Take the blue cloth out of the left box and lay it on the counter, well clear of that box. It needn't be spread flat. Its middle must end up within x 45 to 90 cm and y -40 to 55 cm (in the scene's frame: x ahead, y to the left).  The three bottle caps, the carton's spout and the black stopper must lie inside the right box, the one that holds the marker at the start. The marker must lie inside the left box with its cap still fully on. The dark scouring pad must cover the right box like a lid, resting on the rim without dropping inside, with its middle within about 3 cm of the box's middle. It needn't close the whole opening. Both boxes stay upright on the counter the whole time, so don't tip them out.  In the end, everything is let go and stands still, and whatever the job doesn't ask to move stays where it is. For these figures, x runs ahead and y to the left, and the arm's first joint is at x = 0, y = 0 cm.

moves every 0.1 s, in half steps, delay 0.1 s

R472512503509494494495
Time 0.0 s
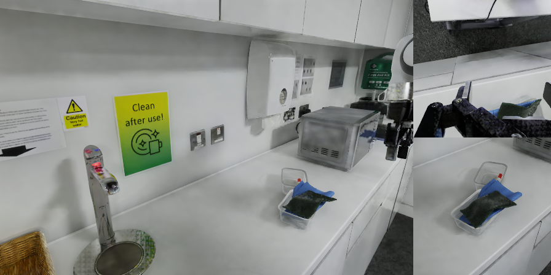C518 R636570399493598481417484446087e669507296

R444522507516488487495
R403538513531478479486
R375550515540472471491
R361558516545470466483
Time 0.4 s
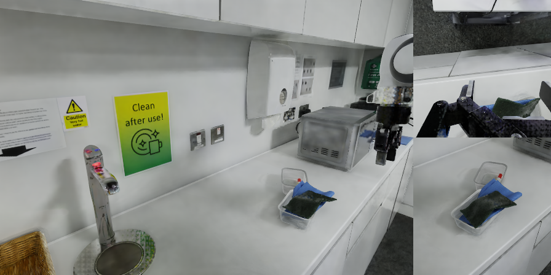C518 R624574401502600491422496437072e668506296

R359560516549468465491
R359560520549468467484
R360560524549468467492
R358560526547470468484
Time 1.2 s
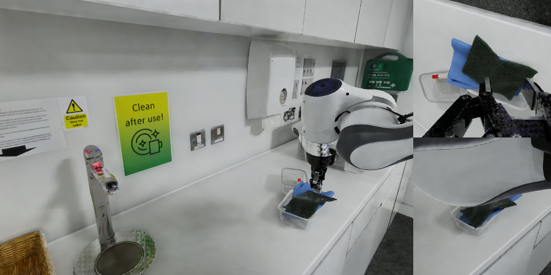C518 R582592404531584545458554427036e653503304

R427520523517488491500
R463500522508496499500
R481488521
R489486516
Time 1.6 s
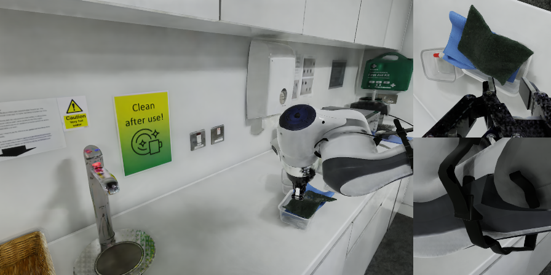C518 R574596405532580551464560428036e646502310

R492488514
R494494511
R497498509
R497502505
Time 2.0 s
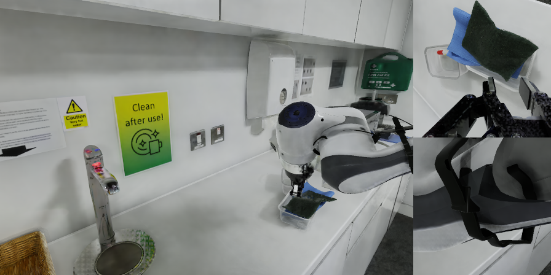C518 R573595407531579553464561430036e646502310

hold
hold
hold
hold
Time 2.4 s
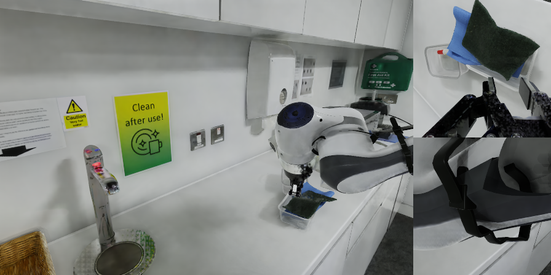C518 R572595407531579553463561430036e646502311

hold
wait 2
R519506495512490488500
R536514488524478476500
R553524479535470466500
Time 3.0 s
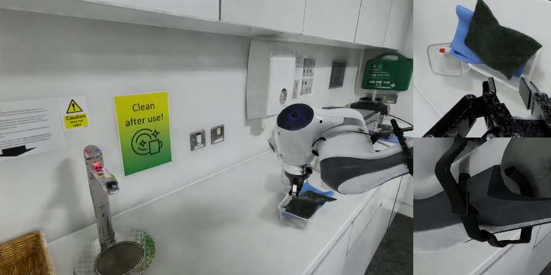C518 R573595408532576556467564431036e646502310

R566530469540466463500
R573528465542464462500
R577524467544464462500
R580520468544462462500
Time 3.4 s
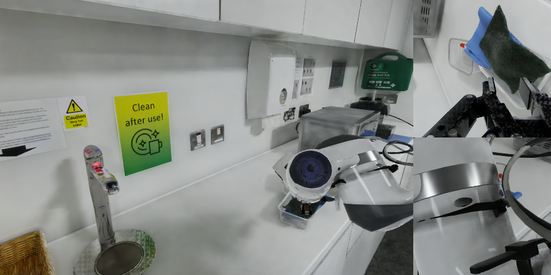C518 R579600405534557575493581442036e646503306

R580518470544462460500
R573526488535472470500
R565532503529482477500
R550518510518492487500
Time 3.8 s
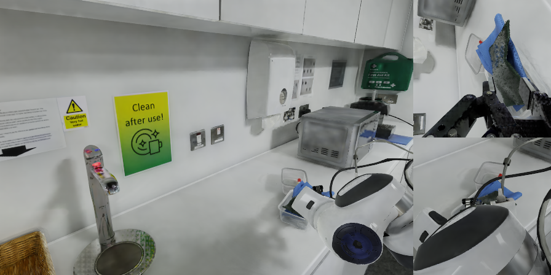C518 R586605402526535590518590460036e648503301

R534508510511498492500
R521498505507502495500
R514494502506502497500
R514492502
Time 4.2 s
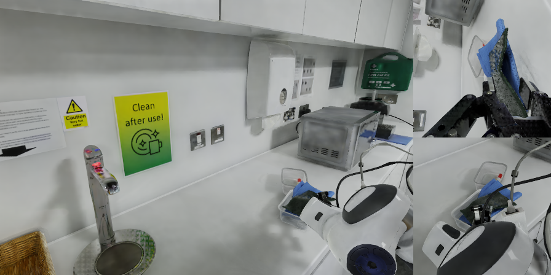C518 R590608403524530592522591464036e647503301

R514492502
R514494502
R512496500
R508498499
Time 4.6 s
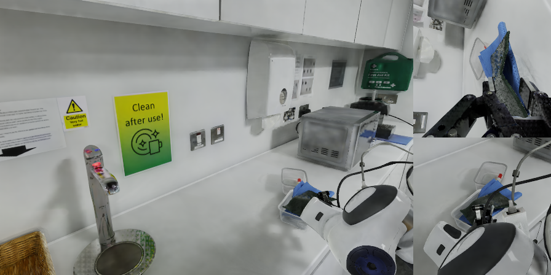C518 R591607404526528592523591466036e647503301

R504498497
hold
hold
R500496498
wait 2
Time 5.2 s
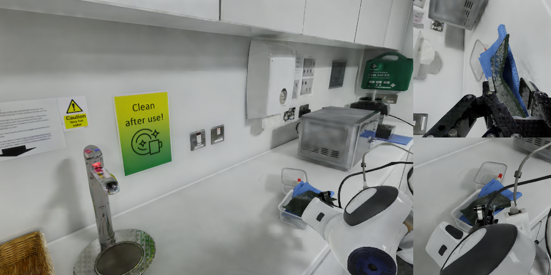C518 R592607404526528592523591466036e647503301

hold
hold
hold
hold
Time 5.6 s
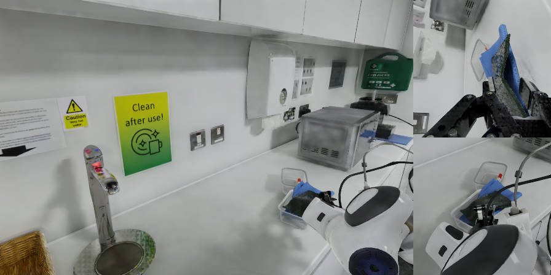C518 R592606404525528593523591467036e647503301

hold
R503506516
R507512531
R512516549
R518526558
R517532562494502501500
R513538563492502503500
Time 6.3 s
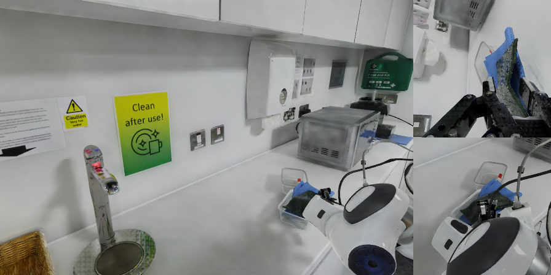C518 R594606409525525594524592469036e646503303

R502532548492502503500
R494528536492502503500
R488522522492500503500
R486518515492500503500
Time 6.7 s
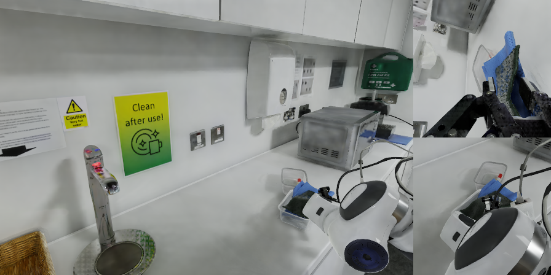C518 R596608414526525593525592469036e643503307

R490514512492500503476
R490512512492500503476
R491510510494500503467
R493506509494500503477
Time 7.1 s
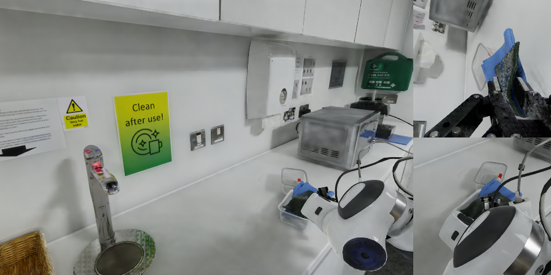C518 R596609414526526593524592468020e643503308

R493506509494500503486
R495508509494500503493
R497510507494500501494
R497510507494500501494
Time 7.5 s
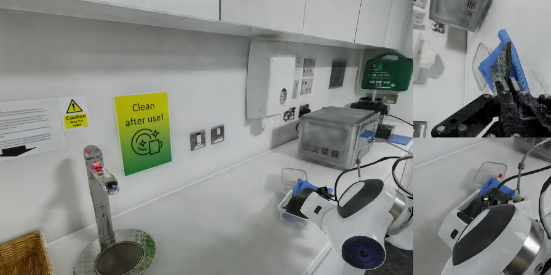C518 R595609415526526593523592468006e643503308

R497510507
R497508505
R497506505
R496506503
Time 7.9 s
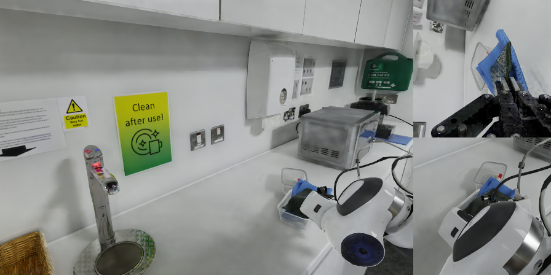C518 R595609415525528593522592466006e643503308

R498504500
R498504500
hold
hold
